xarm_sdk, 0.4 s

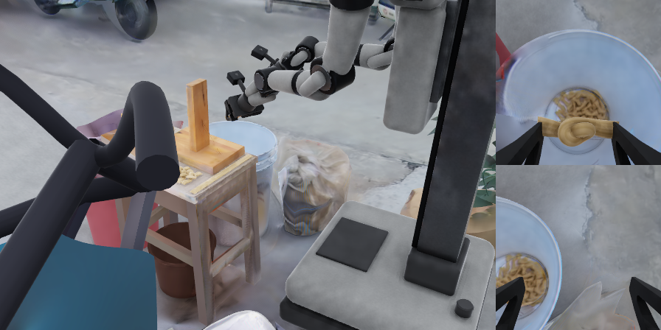R 585 -274 51, 73 -12 -67, 4 -98 22, 89. L 575 -95 13, 62 -33 -71, -47 -88 0, 57. Base. Camera -201 1161 691, 44 -75 -50, -86 -50 0
right.set_servo_cartesian([584.6, -274.1, 51.4, 161.9, -45.2, 15.2])
right.set_gripper_position(838)
left.set_servo_cartesian([575.3, -95.1, 12.6, -179.9, -44.4, -28.0])
left.set_gripper_position(536)
base.move(0.0, 0.0, 0.0)

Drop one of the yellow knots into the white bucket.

right.set_servo_cartesian([584.6, -274.2, 51.5, 161.9, -45.2, 15.2])
left.set_servo_cartesian([574.4, -98.7, 12.7, -180.6, -44.3, -28.0])
left.set_gripper_position(531)
